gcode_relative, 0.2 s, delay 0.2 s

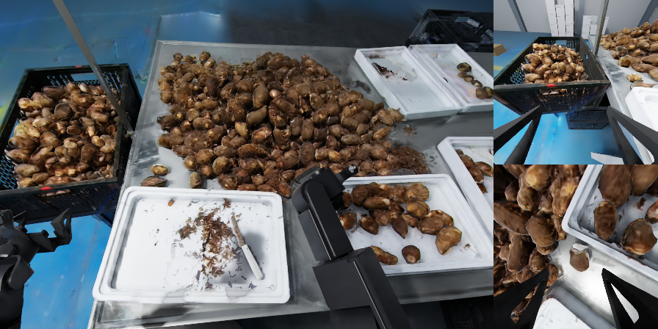R 474 -489 88, 31 -24 -92, -87 -46 -17, 83. L 445 230 94, 93 0 -36, 1 -100 3, 99. Camera 185 -206 714, 53 -11 -84, -8 -99 8

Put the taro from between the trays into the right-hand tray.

T1 G91 G1 X8.3 Y-7.1 Z-5.7 A-6.0 B-3.9 C0.2 S68.7
T2 G91 G1 X0.0 Y0.0 Z0.0 A0.0 B0.0 C0.0 S99.2
